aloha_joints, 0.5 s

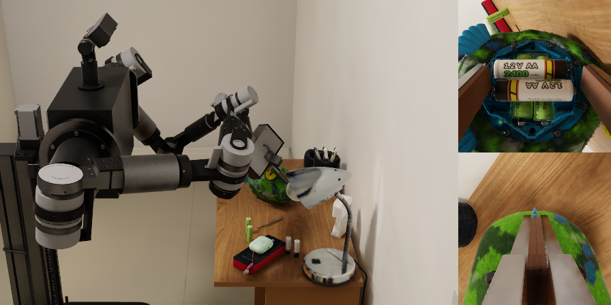R joints -8 112 16 -66 37 92 125, 534 88 99, 62 10 -78, -53 -68 -51, 0. L joints 58 75 -69 -106 -80 75 154, 451 199 56, 13 -93 -33, 38 36 -85, 57. Camera 376 -1780 1083, 0 90 -43, 100 0 0
[1.013, 1.309, -1.207, -1.847, -1.389, 1.310, 2.692, 0.77, -0.139, 1.961, 0.275, -1.153, 0.653, 1.609, 2.188, 0.00]

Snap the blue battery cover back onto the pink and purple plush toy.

[1.076, 1.263, -1.246, -1.922, -1.415, 1.323, 2.689, 0.77, -0.139, 1.961, 0.275, -1.153, 0.653, 1.609, 2.188, 0.00]
